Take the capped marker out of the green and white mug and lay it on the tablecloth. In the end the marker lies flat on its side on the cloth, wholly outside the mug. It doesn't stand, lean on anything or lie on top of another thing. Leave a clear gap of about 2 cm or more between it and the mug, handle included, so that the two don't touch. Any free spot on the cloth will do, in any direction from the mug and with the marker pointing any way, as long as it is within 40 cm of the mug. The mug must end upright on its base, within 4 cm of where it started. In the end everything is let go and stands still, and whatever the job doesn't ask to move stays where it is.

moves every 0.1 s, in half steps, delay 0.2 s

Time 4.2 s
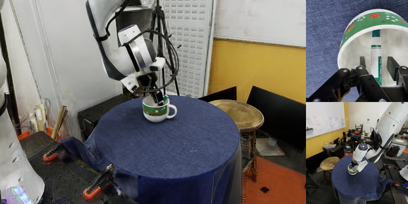C528 R503611456532594514461500592041e447467381

R503508505
R502504504
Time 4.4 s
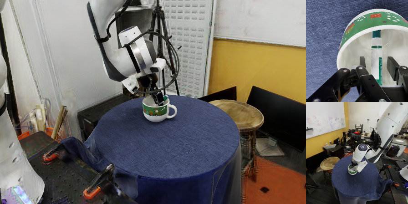C528 R503612456532594513461500592041e448468382

R502502504
hold
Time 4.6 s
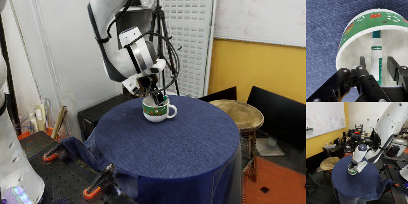C528 R503612456532594514461500592041e448469382

hold
R500502500500498500460
R500500500500498500460
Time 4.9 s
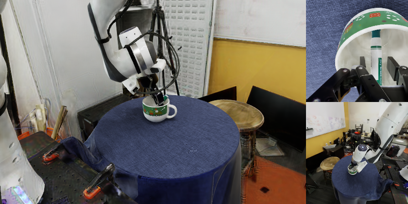C528 R503612457532594514461500592041e448469383

R499500498500500500463
R500498500500500500473
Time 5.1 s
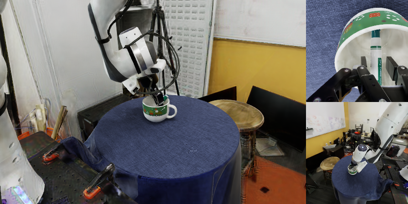C528 R503613457532594514460500592032e448469383

R500498500500500500483
R500498500500500500484
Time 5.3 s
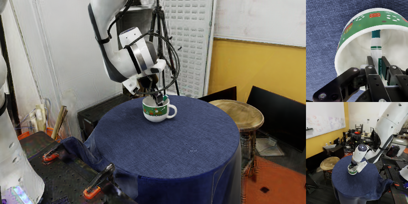C528 R503613457532594514460500592017e448469383

R500498500500500500484
R502484499
R503472501
R504452500495500512490
R505434497490500521490
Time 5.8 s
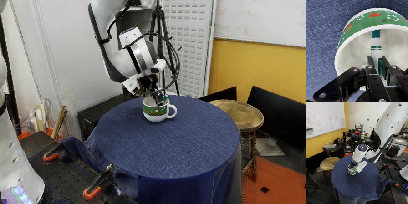C528 R503613457532594514460500592017e448469382

R508414489485498532490
R510402484481496539490
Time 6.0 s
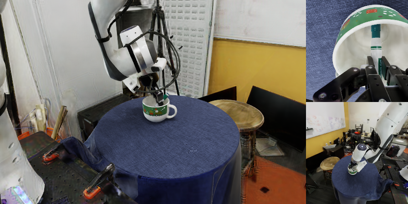C528 R504610458529595513461499592017e450468380

R506406477480496539490
R499416476481494539490
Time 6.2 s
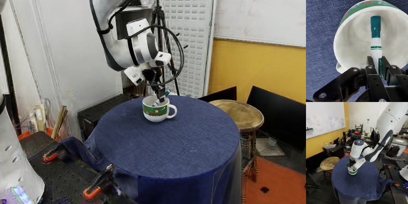C528 R506604458521597510463499593017e453466374

R492440479485494532490
R486458482489492526490
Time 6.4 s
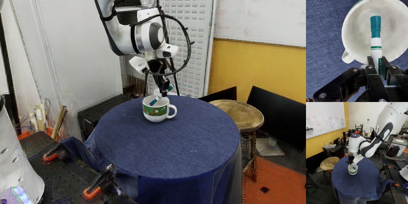C528 R508597457513599505463500593017e455464370

R482476487492494520490
R479486490496494513490
